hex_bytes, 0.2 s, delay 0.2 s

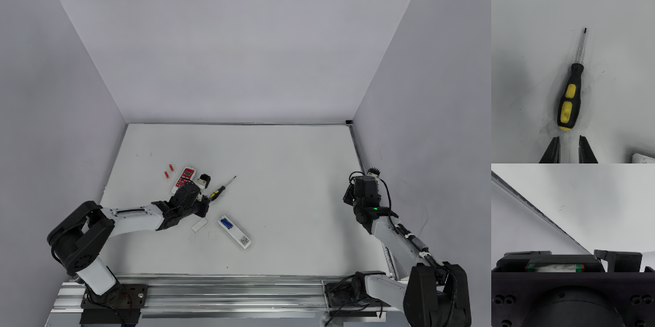R 424 843 441, 36 66 66, -88 1 47, 60. L -149 910 447, 39 71 59, 88 -10 -46, 17. Camera 964, 0 83 56, 100 0 0

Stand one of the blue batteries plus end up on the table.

8008008008008008005F97AC8657CB88E739697D35
